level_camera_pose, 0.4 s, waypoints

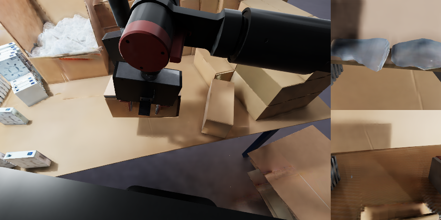R -59 362 287, -18 97 19, -98 -18 0, 70. L -66 355 403, 18 98 -8, -98 18 0, 69. Base. Head 10 52. Camera 539, 1 79 61, 100 -1 0
R485591322482597519402482500070 L484589351518598492402518500069 B500500500 E500500

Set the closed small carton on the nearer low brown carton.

L484589351518598492402518500070 B505481503 E500499
